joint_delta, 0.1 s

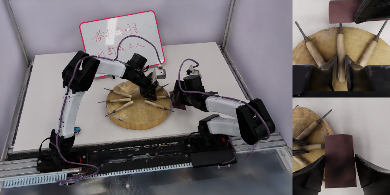R joints 24 40 10 -2 13 31, 239 -222 76, 85 12 -50, -6 -94 -33, 66. L joints -48 119 81 -13 33 33, 277 -117 64, -5 -77 -64, -100 6 1, 15. Camera -739 62 1041, 72 -10 -69, -13 -99 0

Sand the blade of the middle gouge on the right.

R463603491675462456480 L498514486477493499485
